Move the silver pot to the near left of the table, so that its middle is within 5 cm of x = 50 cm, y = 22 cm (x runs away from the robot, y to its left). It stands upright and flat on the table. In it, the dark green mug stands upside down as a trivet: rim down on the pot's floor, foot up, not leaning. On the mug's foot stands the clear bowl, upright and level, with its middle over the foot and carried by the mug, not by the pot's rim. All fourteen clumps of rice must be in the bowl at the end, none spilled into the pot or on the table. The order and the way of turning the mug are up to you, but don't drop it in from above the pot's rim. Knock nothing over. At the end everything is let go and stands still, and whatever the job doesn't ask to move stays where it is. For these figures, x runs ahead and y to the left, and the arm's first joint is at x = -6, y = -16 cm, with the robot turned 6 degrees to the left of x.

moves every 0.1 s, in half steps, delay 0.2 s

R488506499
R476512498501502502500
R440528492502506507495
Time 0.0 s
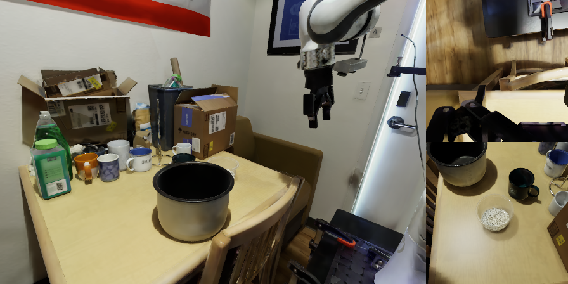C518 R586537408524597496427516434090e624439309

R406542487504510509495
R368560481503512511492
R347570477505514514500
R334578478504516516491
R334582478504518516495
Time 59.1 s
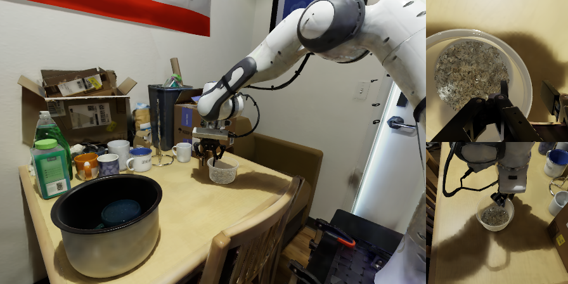C518 R500600460499600500401499512044e569476381

R499500502501498498460
R499502502501498498460
R500502500501500498460
R502502501501500498468
R502500501501500498478
R502500501501500498486
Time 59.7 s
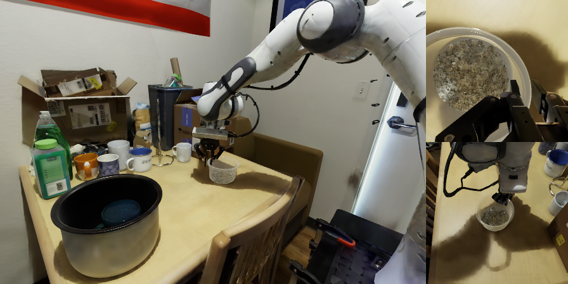C518 R500600460499600500401499512015e569476381

R501502496501500498486
R501502496501500498486
hold
hold
hold
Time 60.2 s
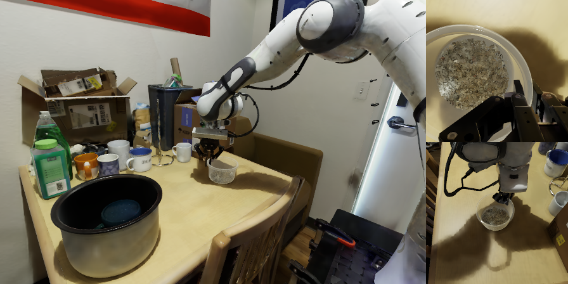C518 R500600460500600501401500511014e568476380

hold
R501494496
R501486496
R495464486
R489442478
R474416458
R464392436497502497490
R448378409
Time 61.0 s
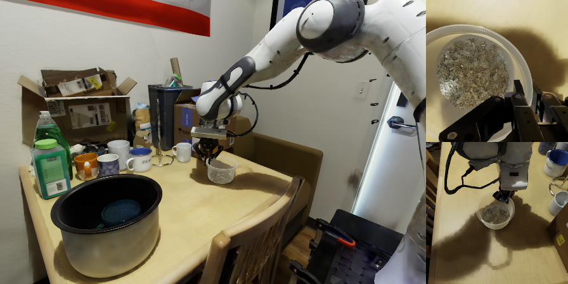C518 R498597459500600501401500511014e568474378

R439376388497500495490
R435380374497500495490
R436386369497502495490
R440390370498502493490
R443390373498502493490
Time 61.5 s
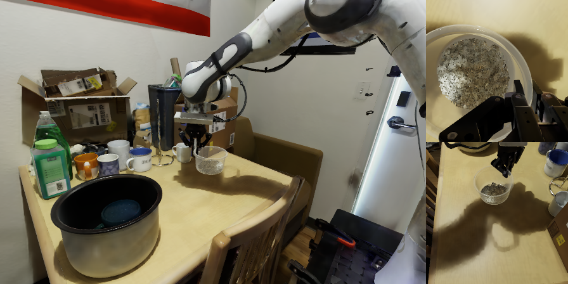C518 R485581445502600501401501511014e565468371

R444392377498500493490
R443390381498500493490
R440390384498500493490
R435392387
R429404387
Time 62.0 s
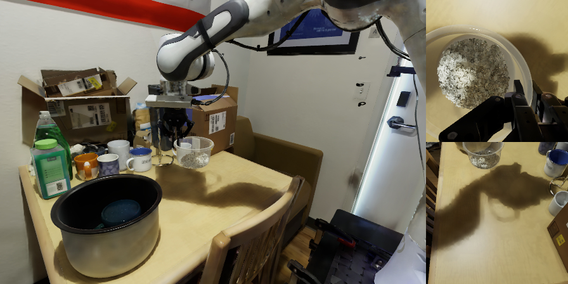C518 R469563420505600500401505511014e562461359

R427416387499502496490
R422438383
R419454380
R411478378
R406498379
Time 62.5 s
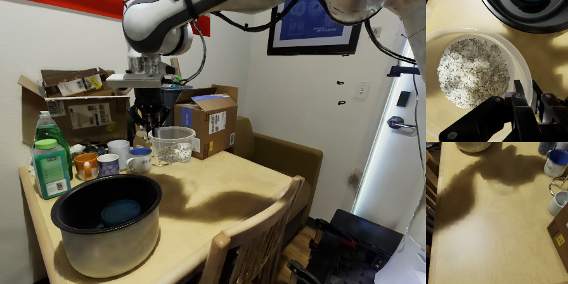C518 R454550397507600500401507512014e557461351

R405516385
R406524389
R417526409
R427524424
R447514450
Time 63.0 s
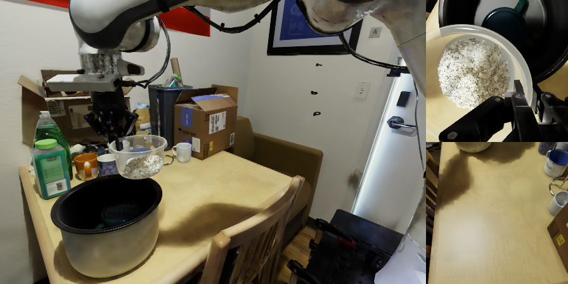C518 R437554373508600500401507512014e548467346

R463504469
R479492486
R488484497
R494480500
R498480499
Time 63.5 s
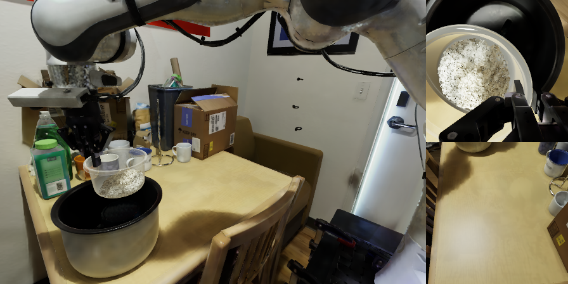C518 R430559366508600500401507512013e542473343

R498482499
R499484498
R499486498
R499492498
hold
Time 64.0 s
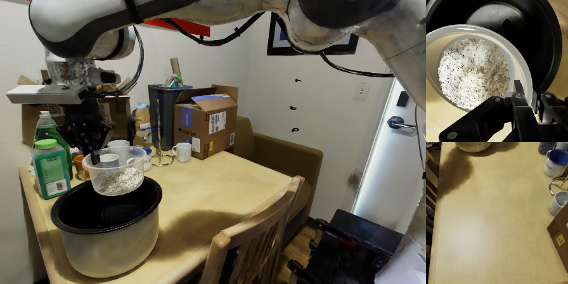C518 R430557366508600500401508512013e542474343

hold
hold
hold
hold
hold
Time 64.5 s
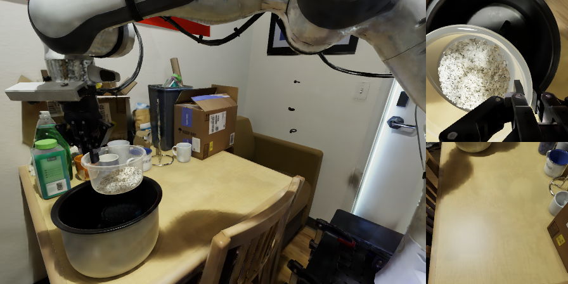C518 R430557366508600499401508512013e542474344

hold
R500508500
R500520500
R500546500
R499564502
R498562501
R497562503503500505490
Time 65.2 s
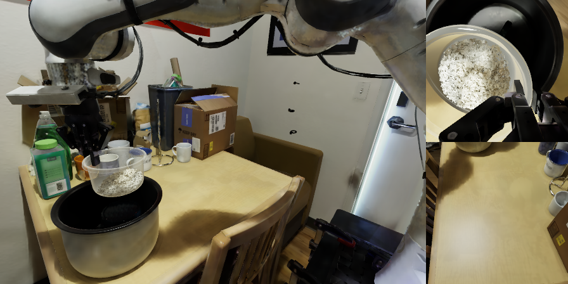C518 R430560366509600499401509512013e541475344

R497552503502500507490
R499544504502500507490
R501538504503500505490
R503530505
R501526504
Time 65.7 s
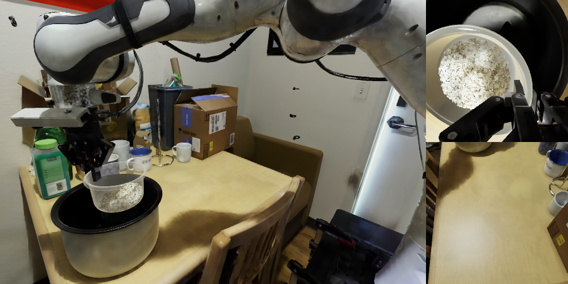C518 R430570366509600498401509512013e540478345

R501524504
R501524504503500505490
R501526504503500505490
R500524506503502505490
R502520507
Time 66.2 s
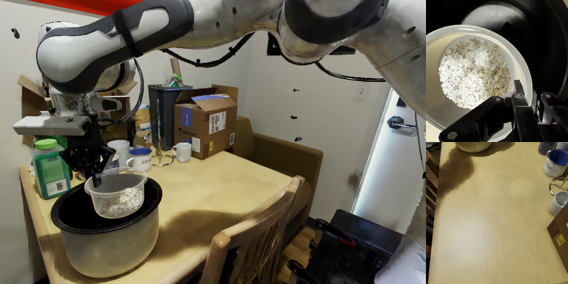C518 R430573365509600498401509511013e539479345

R502514507
R502510507
R500506506
R501506504
R503504503
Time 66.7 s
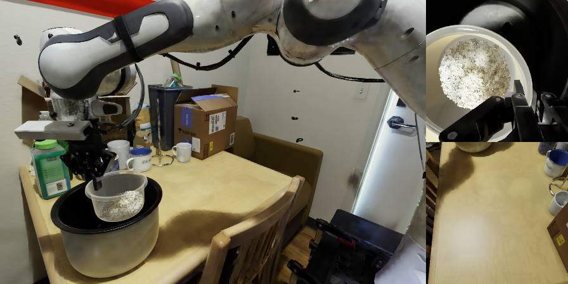C518 R430575365508600498401508511013e539479345

R506500502
R506500500
R507500498
R507500498
R505500497
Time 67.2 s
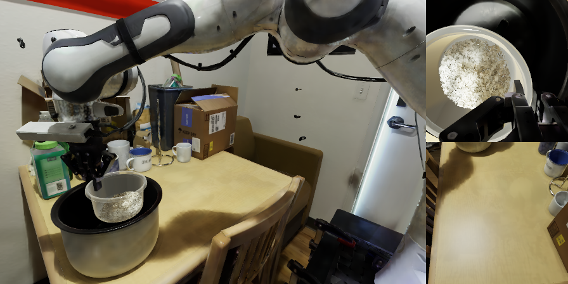C518 R429576366506600499401506512013e540479345

R503500497
hold
R501500498498500499523
R501500498498500499523
R501500498498500499522
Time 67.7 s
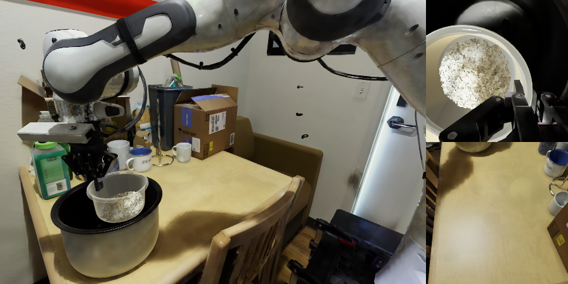C518 R430576366507600500401507512013e540478345

R499498498498500499513
R497498497
R496498499
R498496499
R498496499
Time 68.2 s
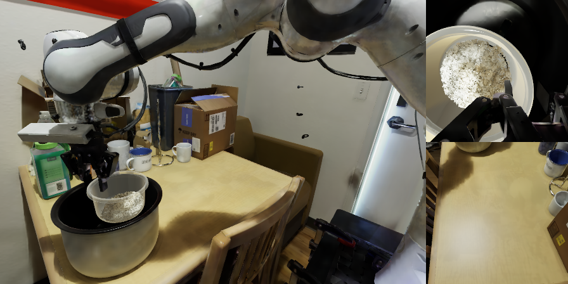C518 R430576366507600500401507512036e540478345

R498498501
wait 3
R499488502
R500478500
R500446500
R502418499
R503394497
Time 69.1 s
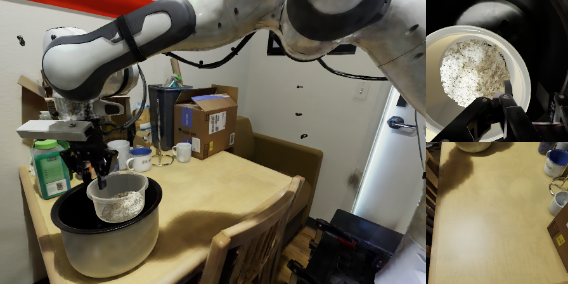C518 R430573366507600499401507513036e541477345

R504384495
R504406495
R503434497
R503470497
R501494498
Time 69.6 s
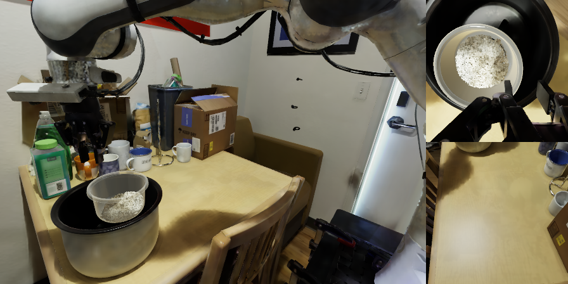C518 R430554366506600500401506513036e543473343

R501504498
R501506498
R500506500
R498506499
R498506499
R498506499
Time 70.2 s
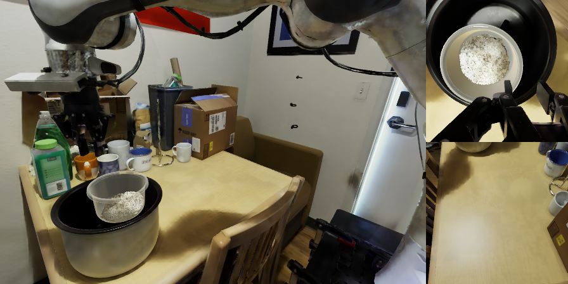C518 R430553366507600499401507513036e543472343

R496504499
R496504499
R496502501
hold
hold
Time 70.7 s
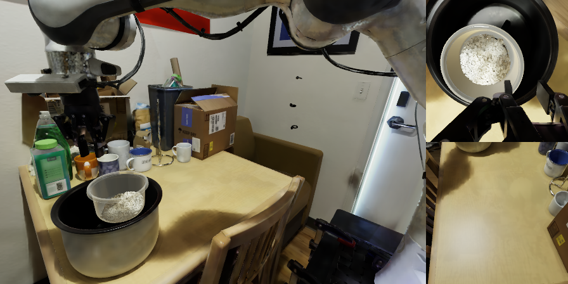C518 R430553366507600499401507512036e543473343

hold
hold
hold
hold
hold
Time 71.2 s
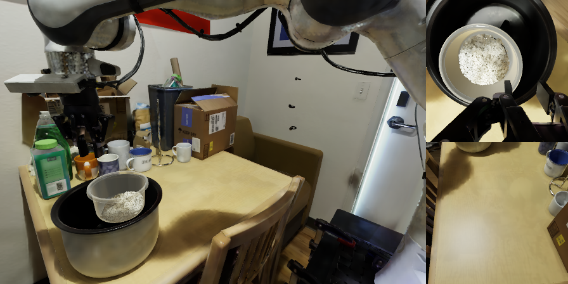C518 R430553366507600499401507512036e542473343

hold
hold
hold
hold
hold
